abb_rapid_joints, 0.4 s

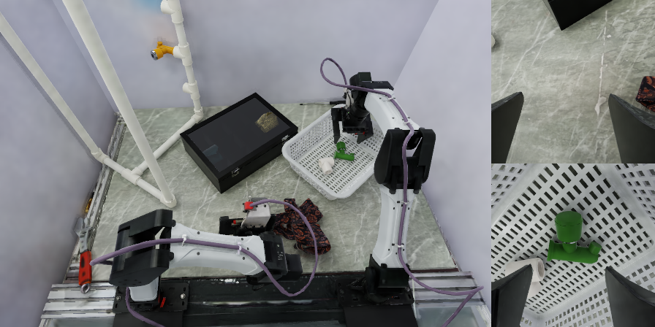R joints -2 132 119 -62 1 1, 481 -323 86, 28 -3 -96, -5 -100 1, 75. L joints -86 102 69 -77 -67 -100, 158 56 130, 91 20 -37, 13 -97 -21, 88. Camera -141 32 851, 57 0 -82, -2 -100 -2
T_ROB_R: MoveAbsJ [-1.9,131.6,119.2,-61.8,0.8,0.6], vmax, fine, tool0;
T_ROB_R: g_MoveTo 74.7;
T_ROB_L: MoveAbsJ [-86.5,102.4,68.6,-77.1,-66.9,-99.7], vmax, fine, tool0;
T_ROB_L: g_MoveTo 87.7;

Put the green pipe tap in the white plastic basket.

T_ROB_R: MoveAbsJ [-2.0,129.1,121.4,-63.5,0.8,0.6], vmax, fine, tool0;
T_ROB_R: g_MoveTo 75.4;
T_ROB_L: g_MoveTo 88.4;
